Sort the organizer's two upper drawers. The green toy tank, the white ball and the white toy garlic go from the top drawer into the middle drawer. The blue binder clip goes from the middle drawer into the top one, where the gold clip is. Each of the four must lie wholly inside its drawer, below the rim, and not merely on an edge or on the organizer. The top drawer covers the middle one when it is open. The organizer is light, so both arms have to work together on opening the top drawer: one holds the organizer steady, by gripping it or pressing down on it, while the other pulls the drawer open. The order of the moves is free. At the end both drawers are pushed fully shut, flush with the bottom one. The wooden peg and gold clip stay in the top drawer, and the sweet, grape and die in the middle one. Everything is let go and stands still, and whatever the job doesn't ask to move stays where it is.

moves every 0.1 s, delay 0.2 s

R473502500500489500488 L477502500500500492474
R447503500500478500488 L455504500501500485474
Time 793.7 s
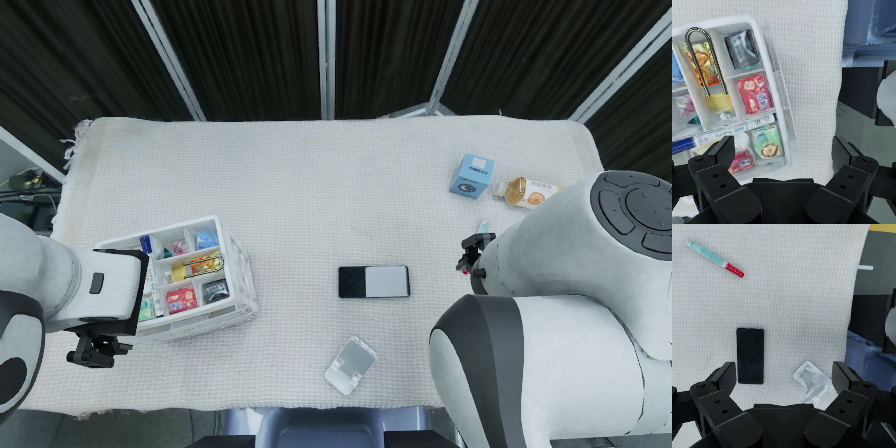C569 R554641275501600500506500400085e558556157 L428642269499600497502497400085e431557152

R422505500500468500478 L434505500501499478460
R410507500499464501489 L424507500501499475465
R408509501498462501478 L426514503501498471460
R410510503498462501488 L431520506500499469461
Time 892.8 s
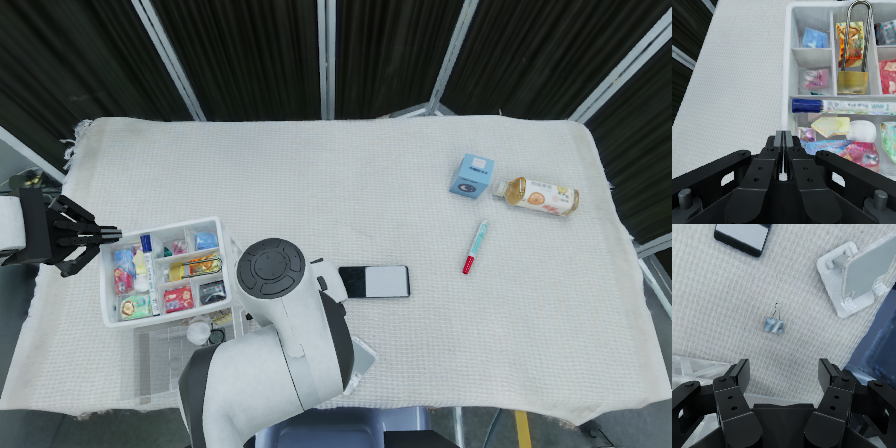C569 R485679269497600494535496406062e536551189 L408651303542585532523525406001e391560172

R491545502496518504500 L501504496
R484541500495511508500 L501504496
R483540498494508508500 L501504496
R487530498495505506500 L501504496
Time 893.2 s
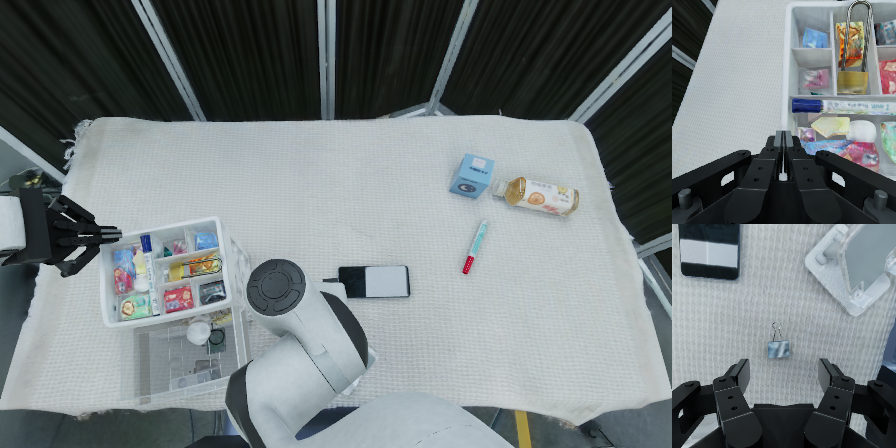C569 R486694271499600497508497400062e544552211 L408651303542585532523525406001e391560172

R490516500497503503500 L501504496
R491502506 L501504496
R494494511 L501504496
R496492512503501499500 L501504496
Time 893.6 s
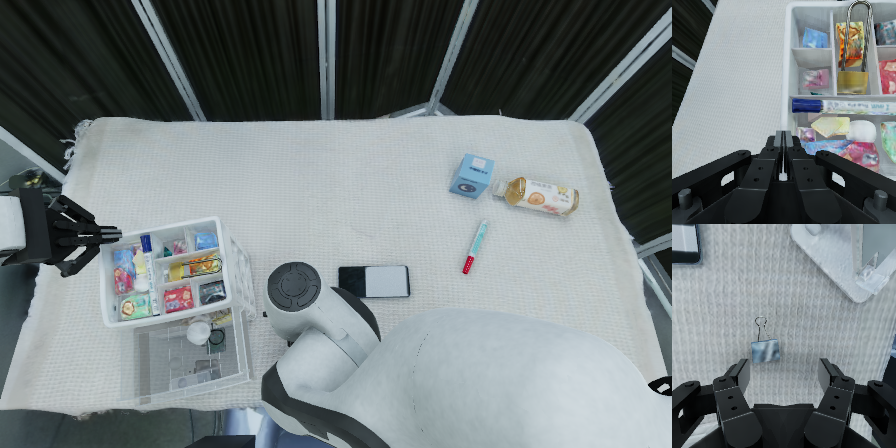C569 R484704267493599490504491401062e551556227 L408651303542585532523525406001e391560172

R497493511503501499500 L501504496
R499495509 L501504496
R501496506 L501504496
R502498502 L501504496
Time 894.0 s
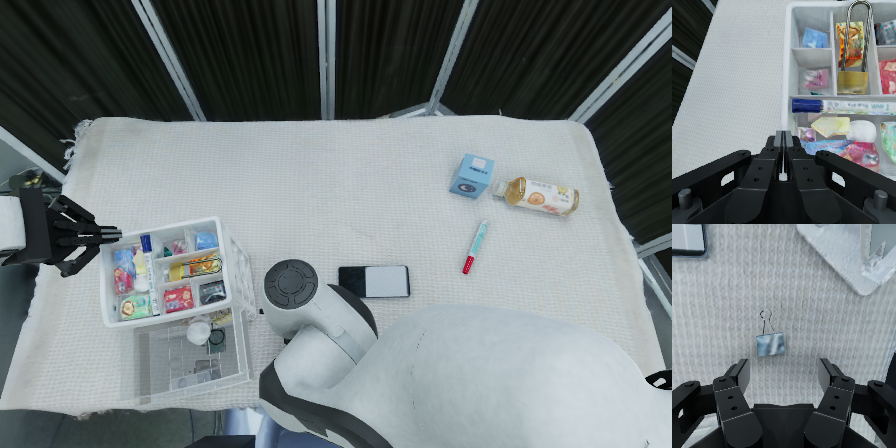C569 R483702269492599492504492400062e551556228 L408651303542585532523525406001e391560172

R503499501 L501504496
R503500500 L501504496
R503500500 L501504496
L501504496
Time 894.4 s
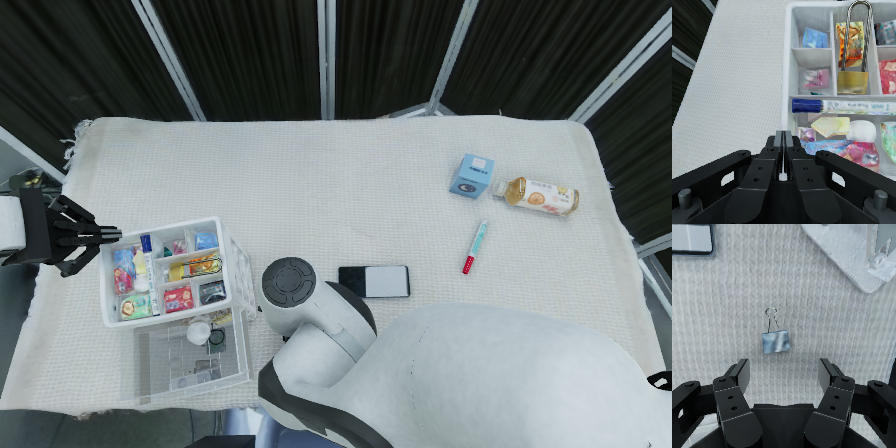C569 R483702270493600493503493400062e551556227 L408651303542585532523525406001e391560172

L501504496
L501504496
L501504496
L501504496
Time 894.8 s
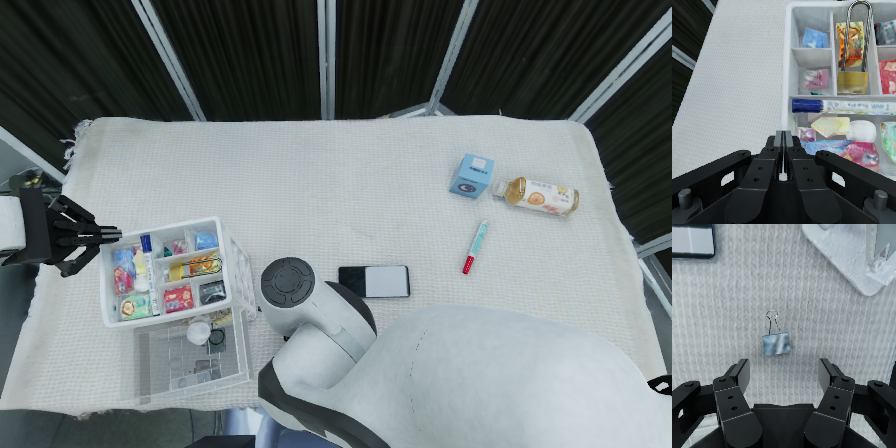C569 R483702271494600493503494400062e550556227 L408651303542585532523525406001e391560172

R501501500501497500500 L501504496
R503503501502494501500 L501504496
R504504503504491501500 L501504496
R505504503504489502500 L501504496
R503509502504490503500 L501504496
R502513501504491503500 L501504496
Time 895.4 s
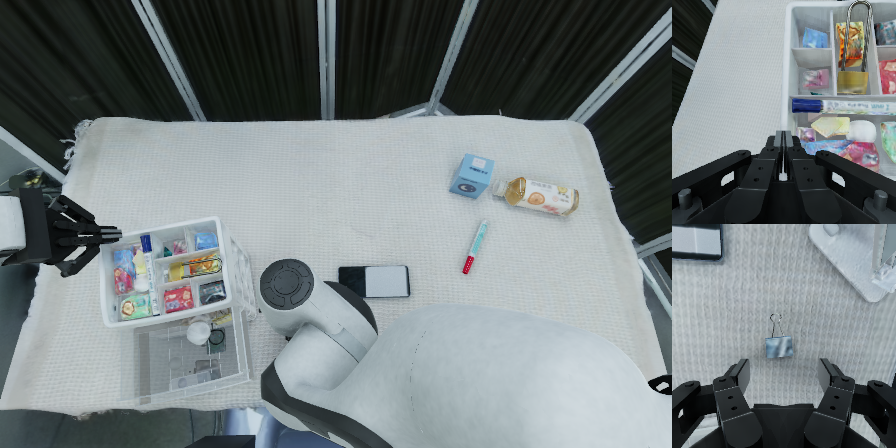C569 R484702271495600495508496400062e550556227 L408651303542585532523525406001e391560172

R500519498502493503500 L501504496
R497524495500496503500 L501504496
R494524493499498504500 L501504496
R491522493497499504500 L501504496
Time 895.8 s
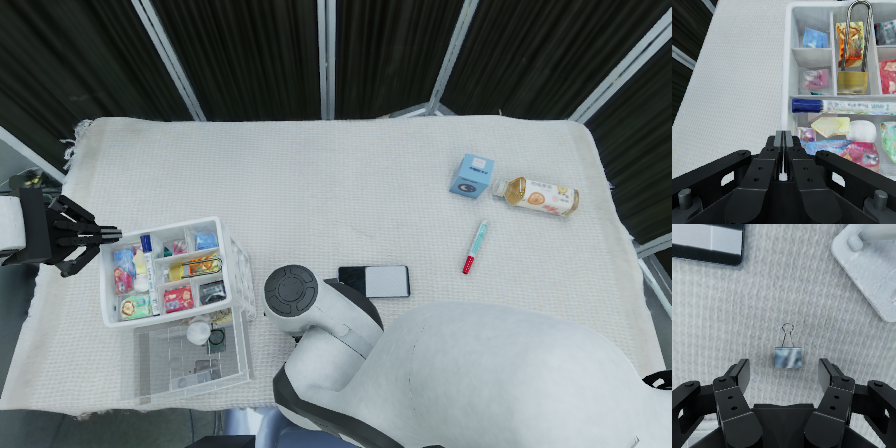C569 R486705274497600500517501401062e549557228 L408651303542585532523525406001e391560172

R491520493497500505500 L501504496
R491518495497500504500 L501504496
R491514497498500504500 L501504496
R490511498498500504500 L501504496
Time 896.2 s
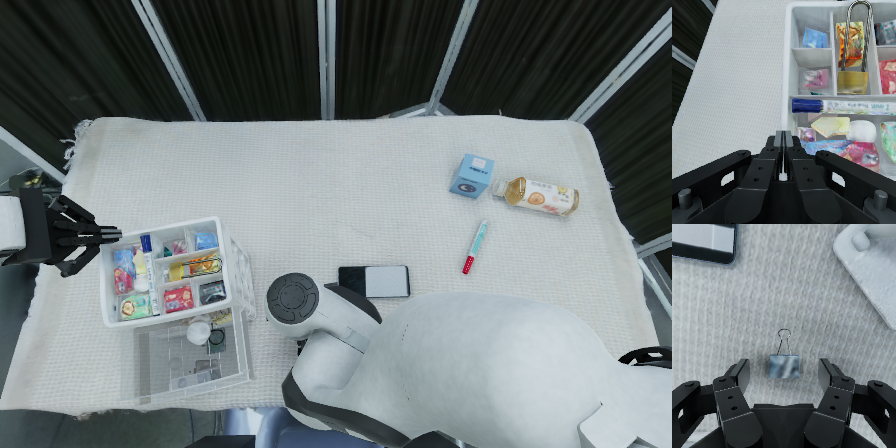C569 R487709272496600500517501402062e548559231 L408651303542585532523525406001e391560172

R490508499498500504500 L501504496
R490507499498501504500 L501504496
R491507499498501504500 L501504496
R491507498498500504500 L501504496
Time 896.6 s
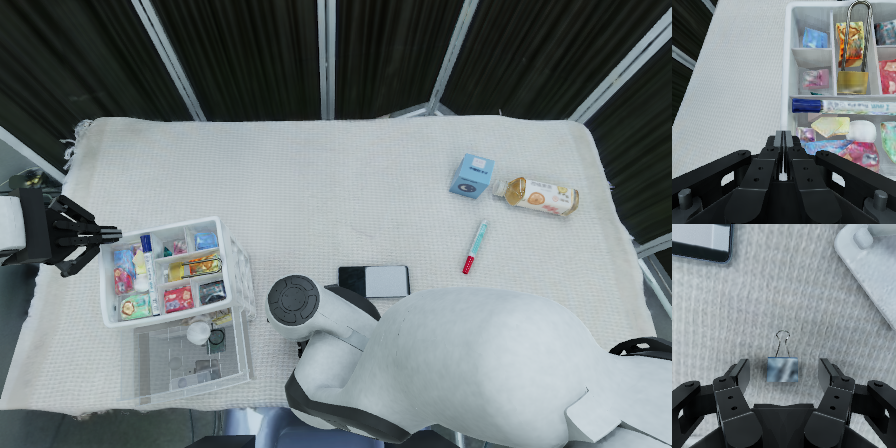C569 R487710272496600500517501402062e547560233 L408651303542585532523525406001e391560172

R492507498497500504500 L501504496
R494505499498500503500 L501504496
R497503500 L501504496
L501504496
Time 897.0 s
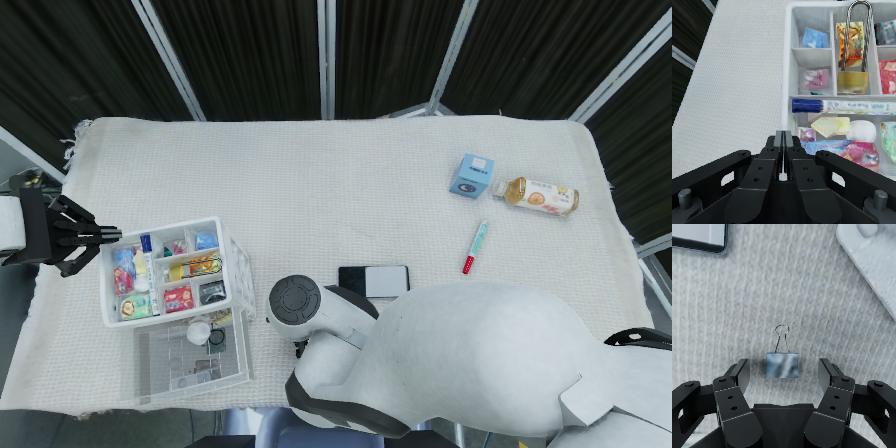C569 R484712272493600499517500401062e548561235 L408651303542585532523525406001e391560172

R502499502 L501504496
R503498502 L501504496
R503498501 L501504496
R502498500 L501504496
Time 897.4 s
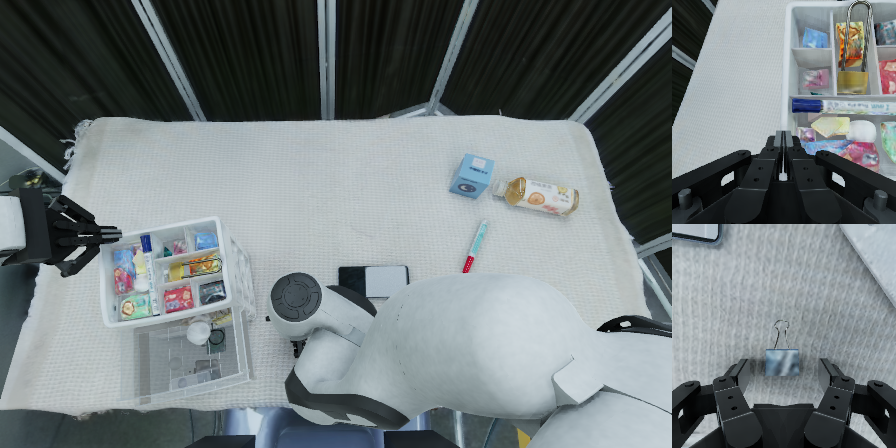C569 R484713272492600498516499401062e548562237 L408651303542585532523525406001e391560172

R502498500 L501504496
R501498499 L501504496
R501498499 L501504496
R501498499 L501504496
